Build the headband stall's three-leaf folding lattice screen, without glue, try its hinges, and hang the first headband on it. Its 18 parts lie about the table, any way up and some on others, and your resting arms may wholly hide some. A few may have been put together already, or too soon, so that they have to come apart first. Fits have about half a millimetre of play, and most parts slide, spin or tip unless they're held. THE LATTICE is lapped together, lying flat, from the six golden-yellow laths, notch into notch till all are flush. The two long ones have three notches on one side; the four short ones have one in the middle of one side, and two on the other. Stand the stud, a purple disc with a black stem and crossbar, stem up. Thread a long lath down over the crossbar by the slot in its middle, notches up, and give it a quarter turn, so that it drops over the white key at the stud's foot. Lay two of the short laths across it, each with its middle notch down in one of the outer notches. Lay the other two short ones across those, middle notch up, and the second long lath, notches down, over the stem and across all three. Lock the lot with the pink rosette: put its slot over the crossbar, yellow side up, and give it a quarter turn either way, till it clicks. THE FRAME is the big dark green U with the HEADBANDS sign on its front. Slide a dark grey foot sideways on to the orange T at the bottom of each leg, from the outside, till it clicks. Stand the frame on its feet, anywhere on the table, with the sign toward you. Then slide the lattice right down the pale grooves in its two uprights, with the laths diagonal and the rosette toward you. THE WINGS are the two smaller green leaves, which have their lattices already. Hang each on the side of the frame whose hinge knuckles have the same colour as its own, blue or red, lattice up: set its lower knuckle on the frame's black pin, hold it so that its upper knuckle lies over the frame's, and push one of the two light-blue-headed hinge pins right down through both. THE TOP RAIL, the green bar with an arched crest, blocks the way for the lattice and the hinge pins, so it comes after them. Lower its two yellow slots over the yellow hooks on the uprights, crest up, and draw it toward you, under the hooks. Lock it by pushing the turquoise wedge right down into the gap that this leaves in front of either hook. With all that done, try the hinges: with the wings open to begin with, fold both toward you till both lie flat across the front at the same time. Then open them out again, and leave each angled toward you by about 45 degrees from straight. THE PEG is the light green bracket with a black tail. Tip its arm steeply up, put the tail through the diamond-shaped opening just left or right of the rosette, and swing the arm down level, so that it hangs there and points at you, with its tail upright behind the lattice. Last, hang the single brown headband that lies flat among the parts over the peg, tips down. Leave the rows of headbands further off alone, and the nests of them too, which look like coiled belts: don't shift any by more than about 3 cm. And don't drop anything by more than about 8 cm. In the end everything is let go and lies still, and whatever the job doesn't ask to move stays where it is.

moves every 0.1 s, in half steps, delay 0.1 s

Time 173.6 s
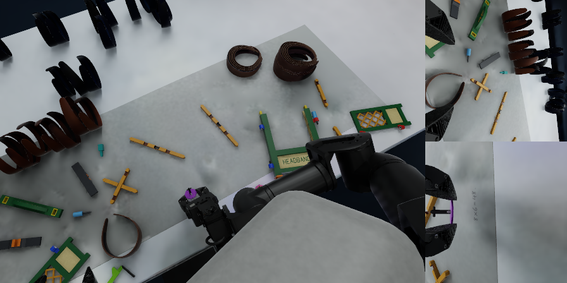C568 R481710289467583544413492451038e581639290 L417664239486559580598500518092e482623126

R502508501510498497490
R499506502509496499490
R502506501509496499490
R504506501510496497490
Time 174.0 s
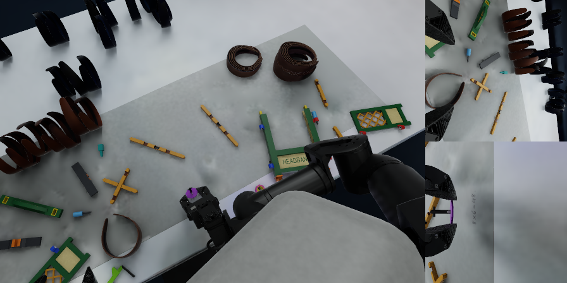C568 R482711290467581549414496449038e580639289 L417664239486559580598500518092e482623126

R504508501510498497490
R500504500507498498490
R499502497
R497500497
